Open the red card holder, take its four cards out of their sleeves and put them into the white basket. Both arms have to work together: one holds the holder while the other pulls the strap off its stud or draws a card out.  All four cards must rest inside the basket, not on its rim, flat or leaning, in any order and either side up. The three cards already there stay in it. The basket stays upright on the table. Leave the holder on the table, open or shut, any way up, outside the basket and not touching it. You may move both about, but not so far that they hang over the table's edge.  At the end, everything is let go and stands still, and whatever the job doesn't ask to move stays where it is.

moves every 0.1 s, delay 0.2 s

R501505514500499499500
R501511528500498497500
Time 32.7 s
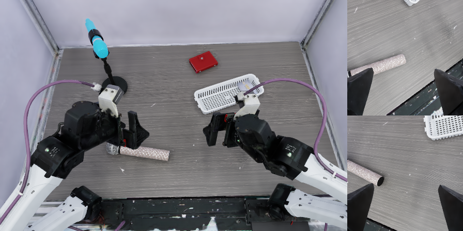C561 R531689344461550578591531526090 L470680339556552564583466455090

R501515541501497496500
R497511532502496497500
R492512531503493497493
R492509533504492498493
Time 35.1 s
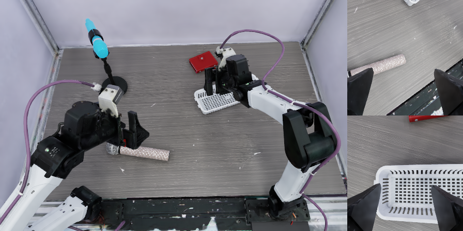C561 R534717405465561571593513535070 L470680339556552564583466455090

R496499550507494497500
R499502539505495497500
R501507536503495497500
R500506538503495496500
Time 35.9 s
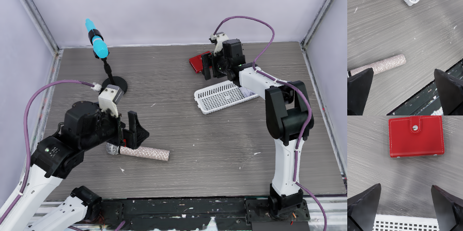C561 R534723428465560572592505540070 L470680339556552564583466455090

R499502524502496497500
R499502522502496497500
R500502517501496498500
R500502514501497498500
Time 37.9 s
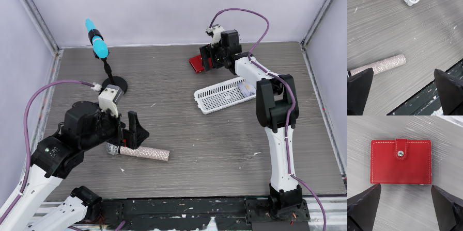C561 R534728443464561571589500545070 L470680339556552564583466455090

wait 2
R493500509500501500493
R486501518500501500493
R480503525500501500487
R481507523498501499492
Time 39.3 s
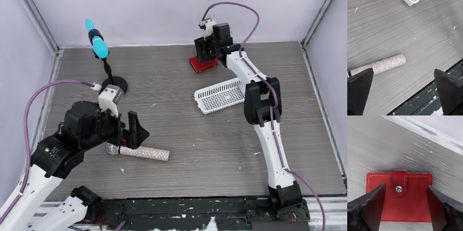C561 R528732456463559571589500546056 L470680339556552564583466455090

R494510497
R494513497
R494516497
R494516496
R494516496
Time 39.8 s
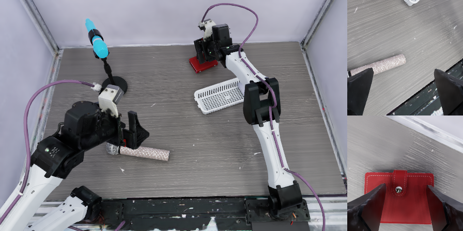C561 R528733456463560571589500546056 L470680339556552564583466455090

R494514496
R494511496
R494510496
R494509497
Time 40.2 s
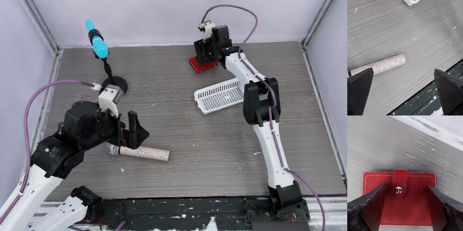C561 R528734456463560571589500546056 L470680339556552564583466455090

R495509496
R496509495
R497508494
R498508493496500500500
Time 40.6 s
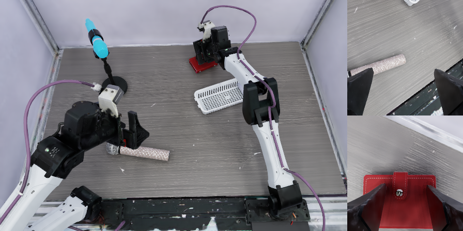C561 R527734457464558573589499545056 L470680339556552564583466455090

R499508493496500499500
R499508493496499499500
R499508493496499499500
R499508493496499499500
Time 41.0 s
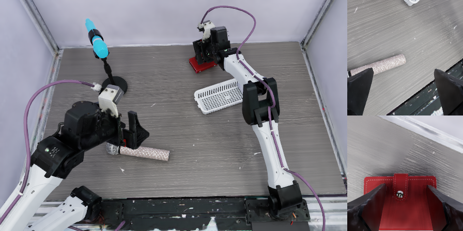C561 R527735457464558574590499544056 L470680339556552564583466455090

R499508493496499499500
R499508493496499499500
R499508493496499499460
R499508493496499499460
R501508493496499499460
R505508495496500499480
R505508495496499499481
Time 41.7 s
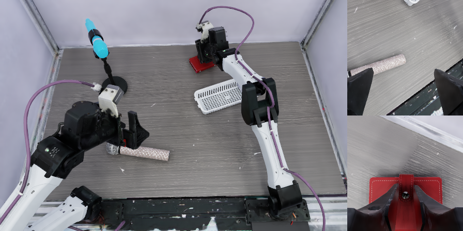C561 R525735457464558574590500544019 L470680339556552564583466455090

R505508495496499499481
R505508495496500499490
R505507495496500499490
R504506496497499499490
R504506496497499499490
R502506495497499499490
R500506495497499499490
R500506495497499499490
R501506495497499499490
R501506495497499499490
R501506496
R501505496
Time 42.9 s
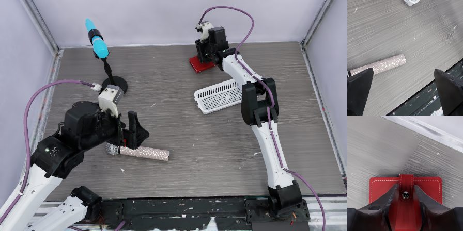C561 R525735456464558573590499544019 L470680339556552564583466455090

R501505496
R501506496
R501506496
R501492498
R500478500
R491470493498499499490
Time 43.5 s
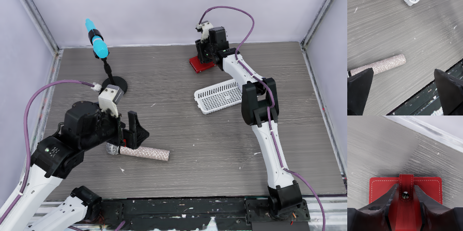C561 R525735456463558573589499545019 L470680339556552564583466455090

R481463491501498501490
R474458493506498503490
R465451485507497503490
R458447479508496504490
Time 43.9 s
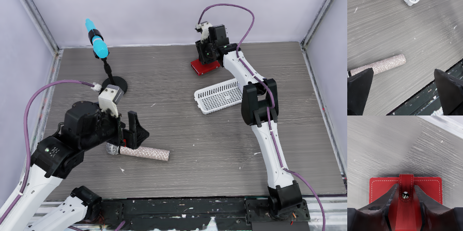C561 R526734452465566566588500547019 L470680339556552564583466455090

R455443479510496505490
R453441481512496507490
R454437485515497508490
R464437498517500510490
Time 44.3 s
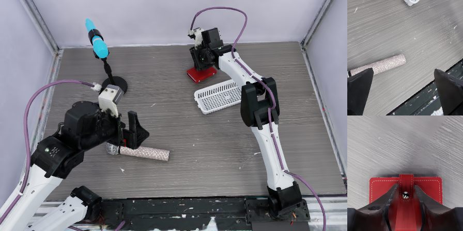C561 R520734440465574558585500552019 L470680339556552564583466455090

R465435503519500511490
R471435517521502511490
R475435524521503512490
R477435529522503512490
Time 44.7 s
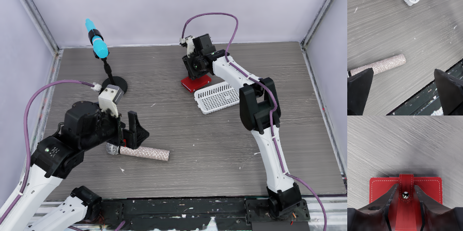C561 R514734429464577552583501556019 L470680339556552564583466455090

R478435531522503512490
R478435531522503512490
R478435531522503512490
R479436531522502511490
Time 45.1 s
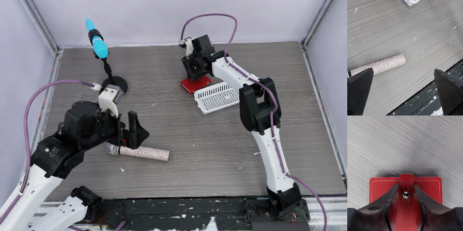C561 R513734427464577552583502556019 L470680339556552564583466455090

R475437519522501511490
R472443506520499509490
R472457496517498508490
R472475485513497505490
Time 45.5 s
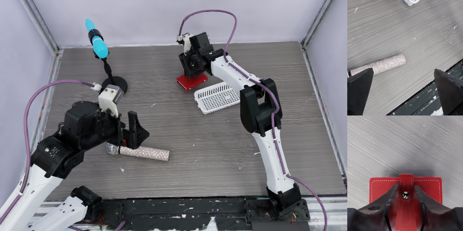C561 R509725427460573556583503555019 L470680339556552564583466455090

R473489481510497504490
R477497483509498503490
R479496483510498504490
R479491483511499505490
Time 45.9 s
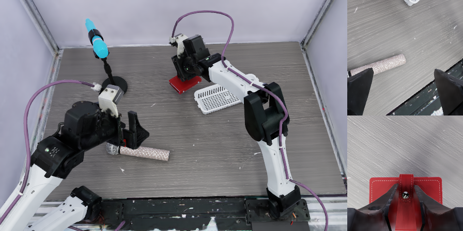C561 R502719416456570556580502560019 L470680339556552564583466455090

R480488485512499505490
R480488484512498506490 L503510510494501499480
R480491482512498506490 L507521520489502499480
R484496483510498506490 L510527527485504498485
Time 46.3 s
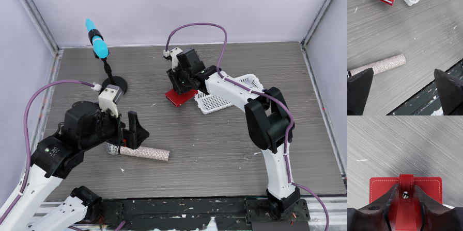C561 R498721403455571554578502563019 L470680339557552564582466455088

R487500481510498506490 L514530531484506498479
R489502481510498506490 L517526531485508496481
R492503483510499506490 L517518529488508495486
R496505485510500506490 L517513532489508493480
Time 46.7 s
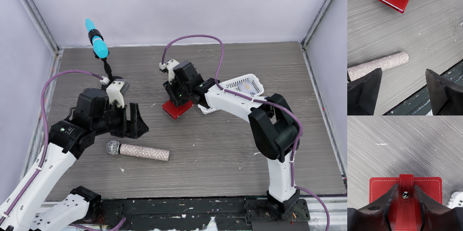C561 R496722390452571552575502567019 L471691347555565553584459463059

R500507487511501507490 L518506535491508492480
R504509490511502507490 L518504535492508492485
R500507501511502507490 L517509535491508493479
R492502513511502507490 L517512534489508493481
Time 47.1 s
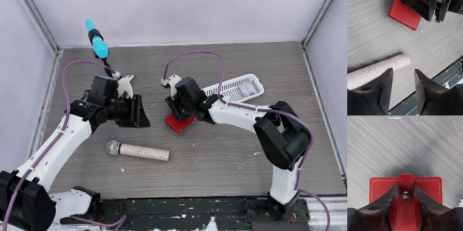C561 R498728378452572550573501568019 L474701356558572538582451470032

R487499521511502508490 L515510533490507493486
R488501521510502507490 L515513533488507494486
R490508518509502506490 L514516530486507494487
R492512516507502504490 L513515527486507494493
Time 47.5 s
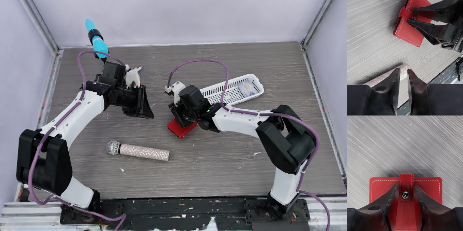C561 R500729376450569552573501568019 L478709367561575525579444475010

R493515515507502504490 L512520524484507494500
R493516515506501503490 L511521519483507494500
R493518514506501503490 L512519517484507494500
R494517513505501502490 L509511509488506495500
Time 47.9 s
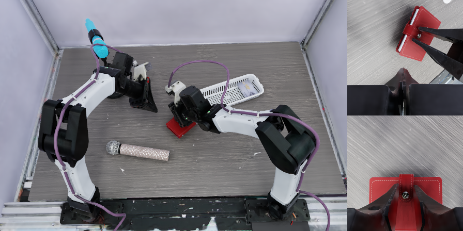C561 R499729376449567554574501568019 L481717377564576512576439481000

R494515513505501502490 L507509502489505495500
R494513513505501502490 L505506498490504495500
R493513514505501502490 L506506500491504495500
R494514513505501502490 L505508499491503496500
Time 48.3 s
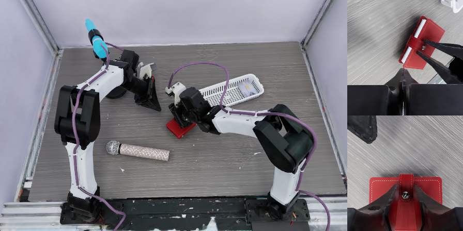C561 R499731376449567554574501568019 L484725382565576501575435486000

R494514513505501502490 L504506498491503496500
R494513514506501503490 L504502498493503496500
R494512513506501503490 L504500498494503495500
R494513513505501502490 L504500498494503495500
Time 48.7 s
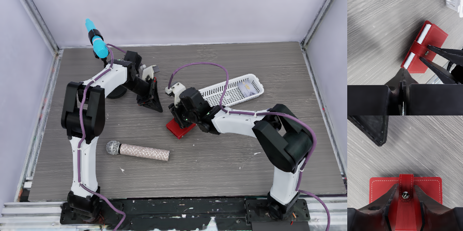C561 R499732377449567554574501568019 L485729383566575495574434489000

R494513513505501502490 L504501498493503495500
R494513513505501502490 L503500498494502496500
R494510513505501502490 L503497497495502496500
R495503511505501503490 L502494495496502496500
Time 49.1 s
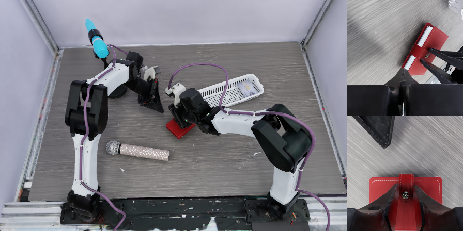C561 R499733377449567554574501567019 L486732384567574492573433490000

R496503508504500502490 L502492496497502496500
R498502505 L502493497497502496500
R500502503 L502493497498502496500
R502503501 L501494497498501497500
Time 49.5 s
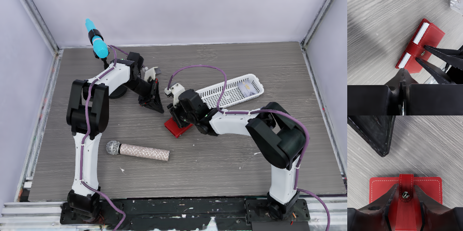C561 R497734379448564557574500567019 L486732384567574490573432491000

R502502500 L500496497
R503502500 L500498498
R502502499
R502502499
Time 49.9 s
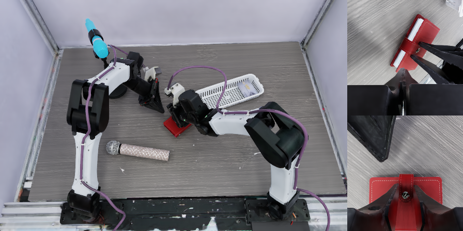C561 R497734380447562558574500567019 L486731383569572488571430492000

R501502498
R501502498
R501502498
R502502499
R502502499
R502502499 L504501497
R501502498 L507503493
R501502498 L511504489
R501502498 L512505485
